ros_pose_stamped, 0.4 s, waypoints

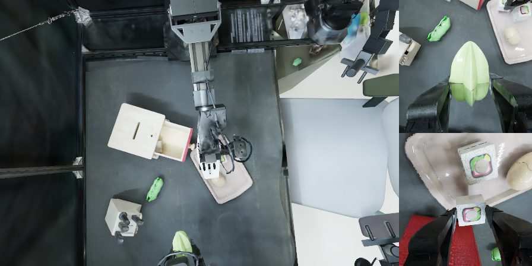R -20 -11 61, 1 9 -100, -4 100 9, 35. L 57 223 204, 14 -56 -82, -97 -24 0, 43. Camera -1 -1 810, -1 -12 -99, -100 7 0
right_pose: {position: {x: -0.0198, y: -0.0107, z: 0.0610}, orientation: {x: -0.020, y: 0.999, z: 0.043, w: 0.006}}
right_gripper: {position: 0.0348}
left_pose: {position: {x: 0.0574, y: 0.2229, z: 0.2042}, orientation: {x: 0.751, y: -0.588, z: 0.238, w: 0.184}}
left_gripper: {position: 0.0428}

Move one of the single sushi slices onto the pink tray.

right_pose: {position: {x: -0.0265, y: -0.0100, z: 0.0292}, orientation: {x: -0.031, y: 0.998, z: 0.045, w: 0.005}}
right_gripper: {position: 0.0116}
left_pose: {position: {x: 0.0575, y: 0.2228, z: 0.2043}, orientation: {x: 0.751, y: -0.587, z: 0.238, w: 0.185}}
left_gripper: {position: 0.0323}
